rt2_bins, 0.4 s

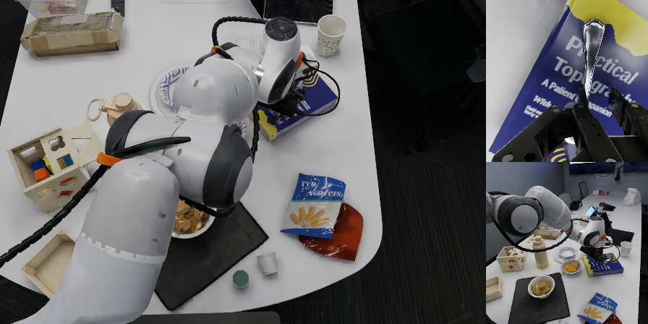R 710 -331 68, 14 -8 -99, 47 88 0, 28. Camera 12 -212 1087, 45 -1 -90, -2 -100 0

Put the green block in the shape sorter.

0 114 132 155 130 129 126 89
